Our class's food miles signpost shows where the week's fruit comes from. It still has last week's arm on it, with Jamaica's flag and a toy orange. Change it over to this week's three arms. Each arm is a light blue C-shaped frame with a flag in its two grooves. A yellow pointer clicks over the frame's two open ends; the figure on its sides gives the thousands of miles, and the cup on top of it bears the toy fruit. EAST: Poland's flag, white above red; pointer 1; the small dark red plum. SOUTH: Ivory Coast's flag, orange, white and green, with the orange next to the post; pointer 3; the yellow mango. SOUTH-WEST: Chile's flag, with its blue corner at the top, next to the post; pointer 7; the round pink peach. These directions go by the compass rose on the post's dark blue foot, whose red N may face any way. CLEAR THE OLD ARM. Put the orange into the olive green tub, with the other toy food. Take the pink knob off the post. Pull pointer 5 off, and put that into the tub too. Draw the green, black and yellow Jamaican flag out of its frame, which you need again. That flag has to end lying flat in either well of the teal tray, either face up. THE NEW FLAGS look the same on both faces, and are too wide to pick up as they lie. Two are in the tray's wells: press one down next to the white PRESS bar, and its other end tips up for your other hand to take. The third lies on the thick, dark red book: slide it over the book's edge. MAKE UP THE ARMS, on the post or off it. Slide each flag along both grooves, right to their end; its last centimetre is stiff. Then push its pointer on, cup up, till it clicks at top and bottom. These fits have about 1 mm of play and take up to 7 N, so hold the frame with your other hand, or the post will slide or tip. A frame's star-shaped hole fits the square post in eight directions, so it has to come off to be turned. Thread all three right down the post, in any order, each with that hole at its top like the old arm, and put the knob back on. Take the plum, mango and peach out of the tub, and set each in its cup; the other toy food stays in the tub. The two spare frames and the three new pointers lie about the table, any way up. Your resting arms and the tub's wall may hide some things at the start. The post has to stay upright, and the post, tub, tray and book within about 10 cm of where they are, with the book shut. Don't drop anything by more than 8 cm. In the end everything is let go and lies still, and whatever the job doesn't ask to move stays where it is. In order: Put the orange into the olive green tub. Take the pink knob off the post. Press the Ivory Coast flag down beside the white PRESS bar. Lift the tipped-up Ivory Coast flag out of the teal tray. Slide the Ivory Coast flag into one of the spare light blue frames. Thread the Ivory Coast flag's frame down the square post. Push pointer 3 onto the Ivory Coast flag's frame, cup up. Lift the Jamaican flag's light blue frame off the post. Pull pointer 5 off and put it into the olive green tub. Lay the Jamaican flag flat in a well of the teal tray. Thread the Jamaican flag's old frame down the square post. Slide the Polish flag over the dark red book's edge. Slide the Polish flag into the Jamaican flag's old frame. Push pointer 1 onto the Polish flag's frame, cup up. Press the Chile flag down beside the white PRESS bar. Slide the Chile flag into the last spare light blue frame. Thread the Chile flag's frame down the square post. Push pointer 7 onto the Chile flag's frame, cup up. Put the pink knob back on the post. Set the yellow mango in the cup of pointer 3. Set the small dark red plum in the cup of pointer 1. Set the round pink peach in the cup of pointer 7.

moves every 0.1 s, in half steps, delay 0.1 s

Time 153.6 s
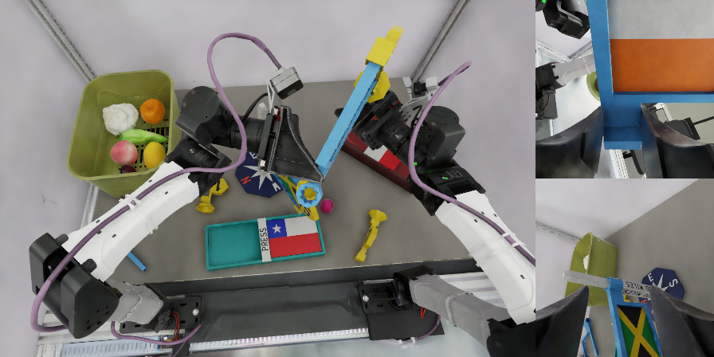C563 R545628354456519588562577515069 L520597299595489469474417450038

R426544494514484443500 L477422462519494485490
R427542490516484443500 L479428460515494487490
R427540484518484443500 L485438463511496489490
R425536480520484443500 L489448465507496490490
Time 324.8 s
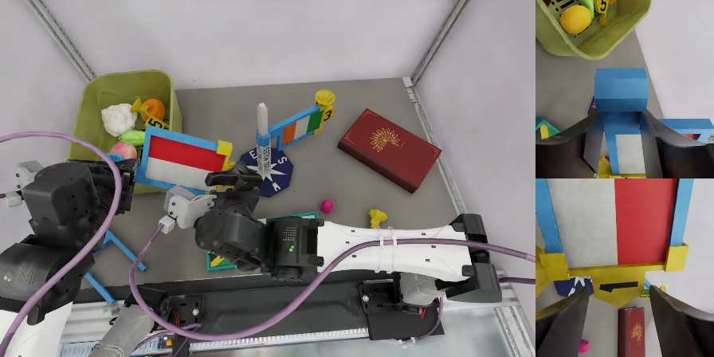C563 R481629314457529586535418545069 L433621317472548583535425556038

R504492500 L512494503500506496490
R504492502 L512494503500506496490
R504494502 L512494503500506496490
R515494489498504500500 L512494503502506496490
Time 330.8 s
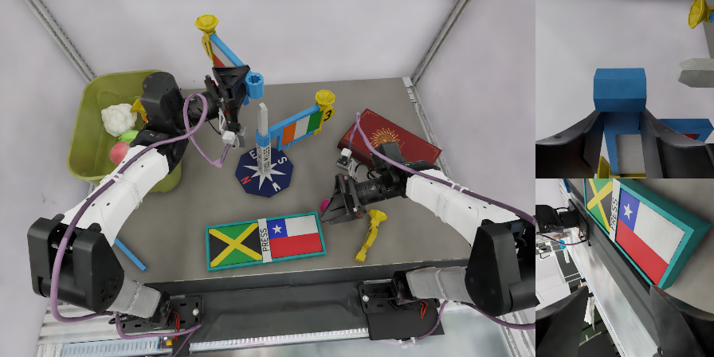C563 R538675311415552494550585519070 L490616368591498540502600500038

R500494476471504512500 L523516488506508504490
R498492478473504512500 L519514487506508504490
R496490480475502512500 L515512487504506504490
R494490479477500510500 L513510489504506504490
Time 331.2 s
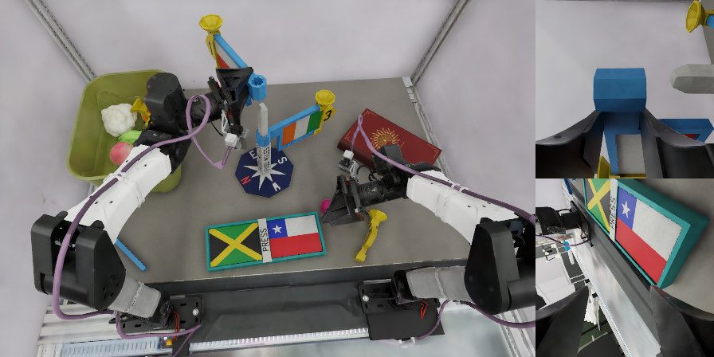C563 R539676310414551494550585516070 L491617368592498539501600501038

R494490479477500510500 L513510489504504502490
R494490479477500510500 L513510489
R495490482481500509500 L511510491
R497490486485502507500 L506506494
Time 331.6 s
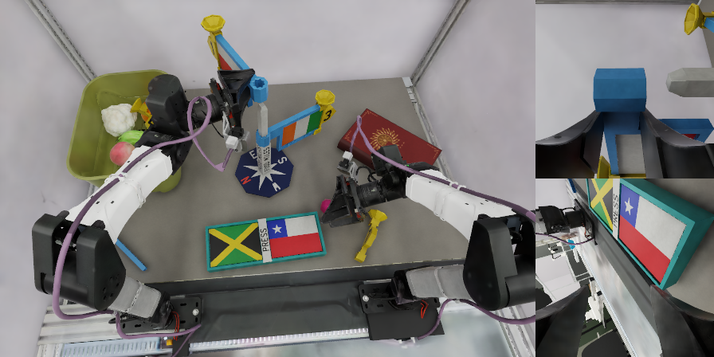C563 R538675309413549491548587512070 L492618367593499537501600502038

R499492492492502505500
R498496496
hold
hold
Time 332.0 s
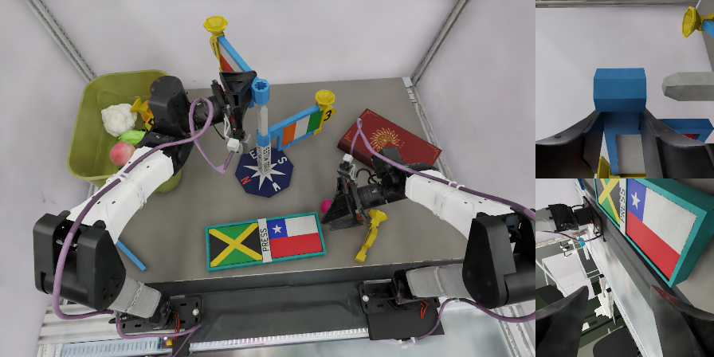C563 R538674308412546489545589506070 L493618367593499537500600503038

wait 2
L500504498
L502510498
L502514496
L504514496500500502490
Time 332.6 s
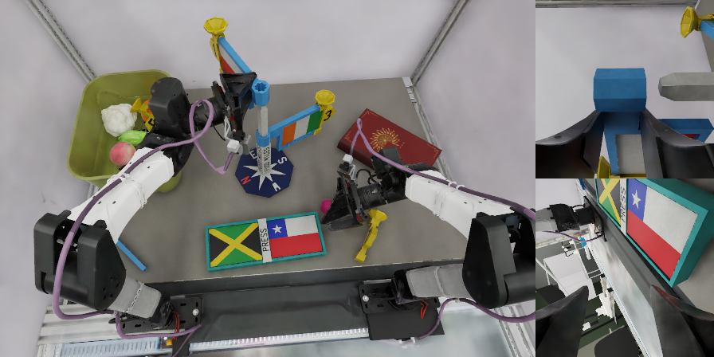C563 R538674308412546489545589506070 L493620366593499537500600503038

L502508498
L502502498
hold
hold
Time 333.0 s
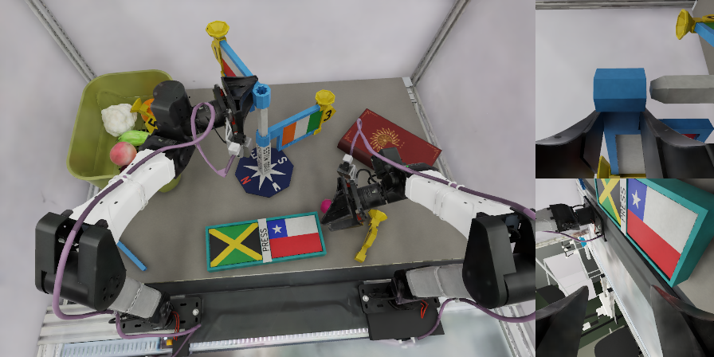C563 R538674308412546489545589506070 L494621366593500536499600503038

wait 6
L498504502
L498512500
L498512500
L500512502
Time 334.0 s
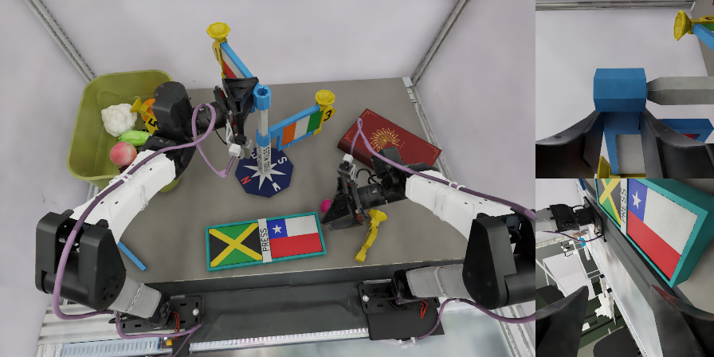C563 R538674308412546490545589506070 L494623366593500536499600502038

L500510502
L500506502
L500514504
L500514504
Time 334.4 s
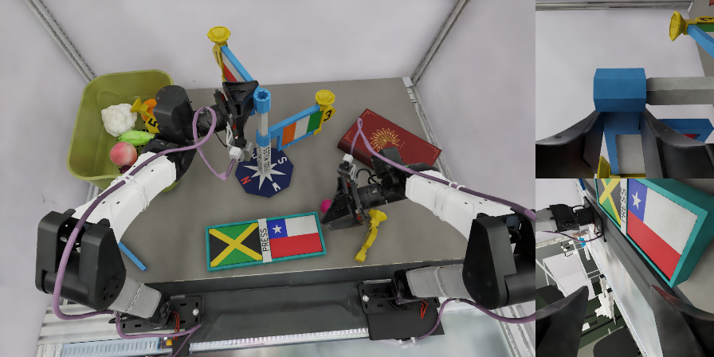C563 R538674308412546490545589506070 L494624365593500536499600502038

L500514504
L500514506
L500512506
L500510506
